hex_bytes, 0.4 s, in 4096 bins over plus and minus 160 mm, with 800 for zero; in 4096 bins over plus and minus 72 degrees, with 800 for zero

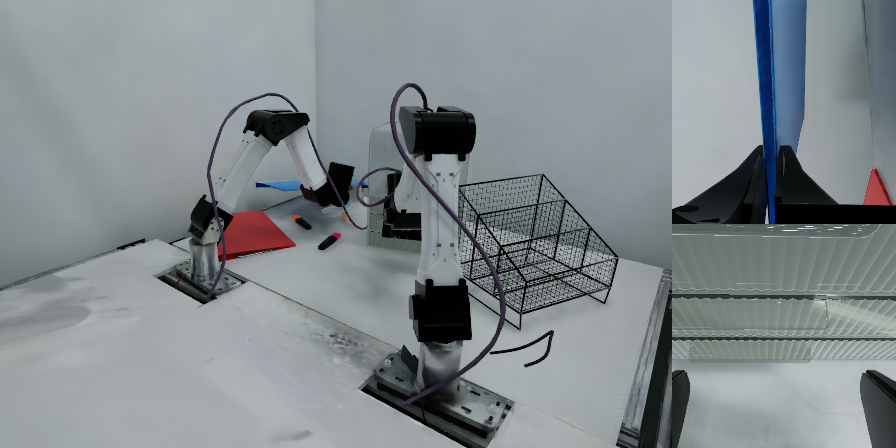R 200 437 1043, 36 36 86, 93 -5 -37, 83. L -68 417 1378, -23 13 96, -1 99 -14, 2. Camera 516, 0 37 93, 100 0 0

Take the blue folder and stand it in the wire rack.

AF87D956B7CD86D93112589839464184A9485B7FFF
